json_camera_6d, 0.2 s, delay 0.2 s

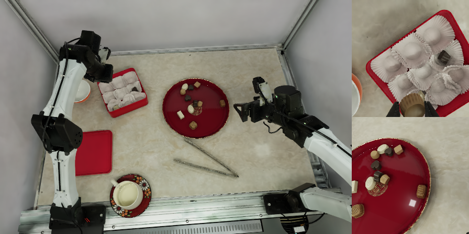R 263 -52 832, -44 -33 83, 89 -30 35, 90. L -284 -158 922, 9 14 99, 99 12 -11, 24. Camera 927, 0 -40 -92
{"right": {"position": [0.263, -0.052, 0.832], "rotation": [-0.137, -0.895, -0.425, 0.886, -0.303, 0.352], "gripper": 0.090}, "left": {"position": [-0.284, -0.158, 0.922], "rotation": [0.130, -0.983, 0.129, 0.987, 0.117, -0.106], "gripper": 0.024}}

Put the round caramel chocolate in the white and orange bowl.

{"right": {"position": [0.263, -0.052, 0.832], "rotation": [-0.137, -0.894, -0.426, 0.886, -0.303, 0.351], "gripper": 0.090}, "left": {"position": [-0.359, -0.156, 0.926], "rotation": [0.129, -0.980, 0.154, 0.991, 0.122, -0.052], "gripper": 0.020}}
